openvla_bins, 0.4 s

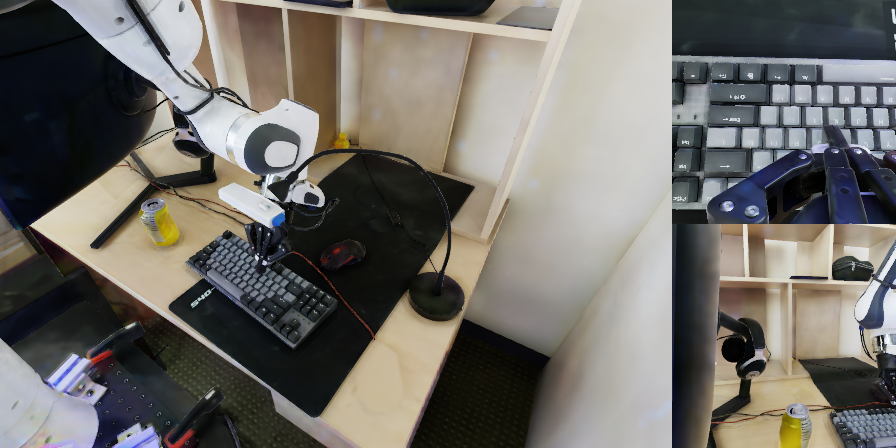R -160 94 772, -28 90 34, -78 -42 46, 0. Camera 635, 0 -76 -65

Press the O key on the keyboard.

128 128 128 128 127 127 0
